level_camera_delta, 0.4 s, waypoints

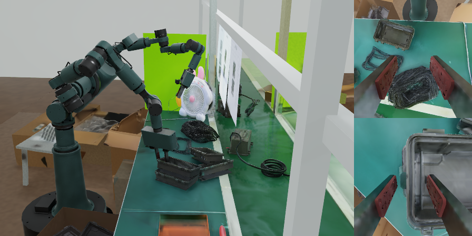R -63 722 1456, 12 99 11, 85 -5 -53, 36. L 10 587 1981, -43 89 -14, -10 11 99, 38. Camera 814, 0 34 94, 100 0 0

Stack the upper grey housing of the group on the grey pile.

R501470497500500500501 L498502499500501500499
